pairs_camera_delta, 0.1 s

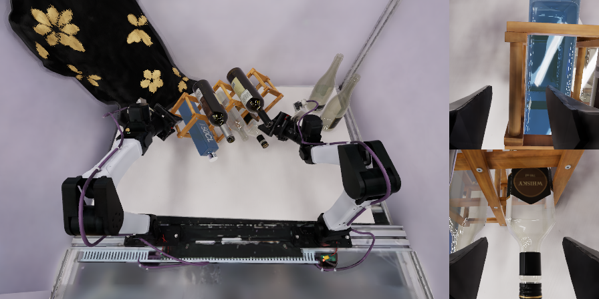R 176 -90 894, -62 -50 60, 65 9 75, 85. L -198 -102 862, 24 -41 88, 61 -65 -46, 56. Camera 854, -3 -49 -87

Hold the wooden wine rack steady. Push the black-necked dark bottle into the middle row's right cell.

R: position x=-6 y=-3 z=+7 rotation rx=+0.5 ry=+0.2 rz=+0.4 grip=-1 | L: position x=-1 y=+2 z=+2 rotation rx=-0.3 ry=+0.0 rz=+0.0 grip=-1
